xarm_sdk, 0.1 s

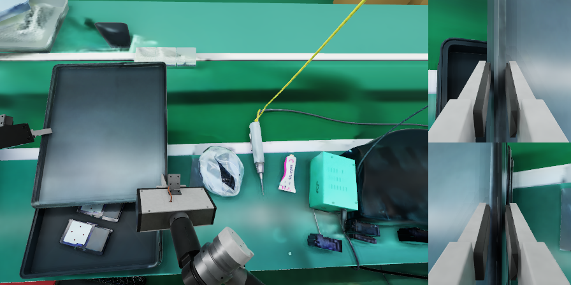R 558 29 179, 69 29 -66, 8 -94 -33, 9. L 689 357 200, 58 -34 -74, -2 -92 40, 9. Camera 403 -68 741, 41 -5 -91, -4 -100 4
right.set_servo_cartesian([558.3, 29.2, 179.4, -153.0, -42.4, -14.1])
right.set_gripper_position(91)
left.set_servo_cartesian([689.4, 357.2, 199.5, 151.5, -32.6, 14.8])
left.set_gripper_position(92)

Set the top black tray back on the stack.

right.set_servo_cartesian([546.5, 31.2, 179.4, -153.1, -41.9, -13.7])
right.set_gripper_position(0)
left.set_servo_cartesian([677.2, 358.2, 197.0, 152.1, -32.3, 14.0])
left.set_gripper_position(0)
